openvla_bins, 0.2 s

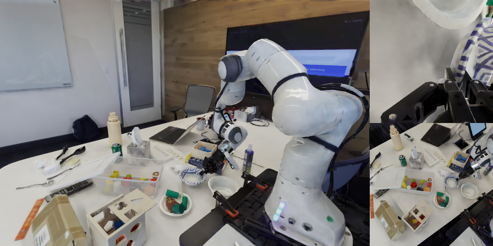R 99 285 1027, -69 72 -12, -56 -63 -54, 14. Camera 650, 3 -94 -33

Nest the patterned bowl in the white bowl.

129 109 123 128 127 128 42
